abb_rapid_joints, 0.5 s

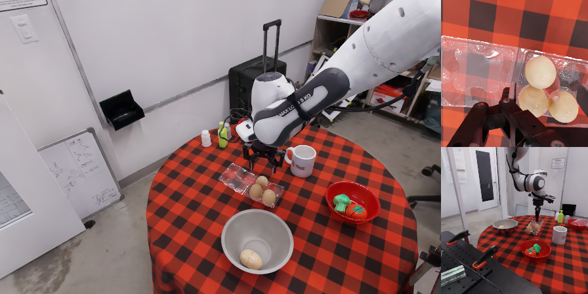R joints -6 57 3 -84 -5 141 -114, 704 -36 102, 0 0 -100, -91 -41 0, 69. Camera 302 498 743, 59 -51 -63, -69 -72 -5
MoveAbsJ [-6.0,57.1,2.8,-83.9,-5.5,141.4,-113.5], vmax, fine, tool0;
g_MoveTo 69.0;

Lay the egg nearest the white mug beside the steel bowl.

MoveAbsJ [-6.0,64.9,2.7,-77.6,-6.1,142.7,-114.2], vmax, fine, tool0;
g_MoveTo 63.1;
